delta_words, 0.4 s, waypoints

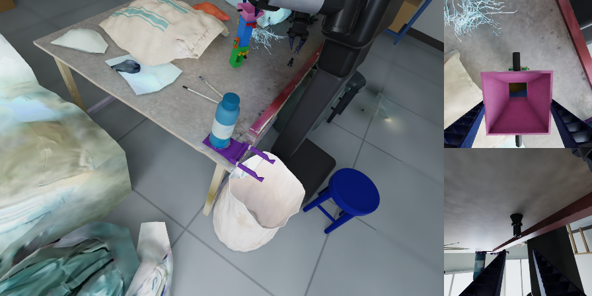R 573 783 1316, -7 72 -70, 99 -2 -12, 43. L 222 530 1156, 22 97 12, 48 0 -87, 92. Camera 868, 14 81 57, 99 -17 0

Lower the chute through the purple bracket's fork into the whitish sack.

R right 0 tipaway 0 close 1 L left 1 up 6 away 1 tipaway 0 close 41
